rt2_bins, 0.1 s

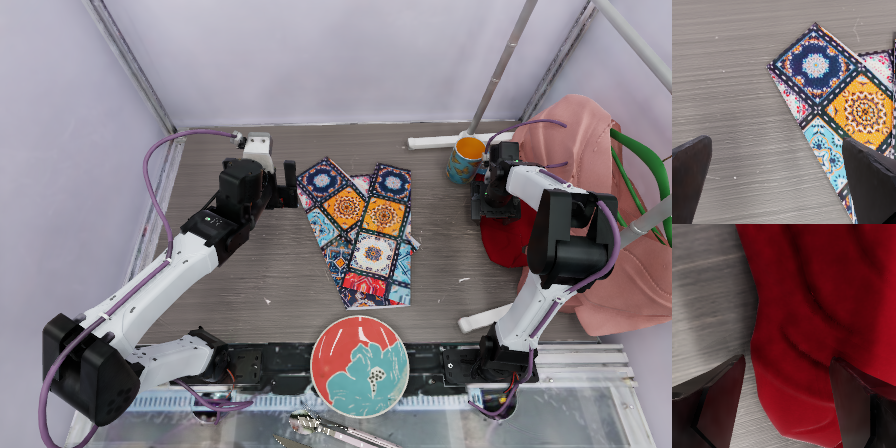R 365 -383 27, 27 -23 -94, -13 -97 20, 61. L 356 170 222, 90 -13 -42, -12 -99 4, 92. Camera -111 14 857, 49 2 -87, 0 -100 -3

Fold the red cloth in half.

0 128 128 128 128 128 128 89 128 128 128 128 128 128 0
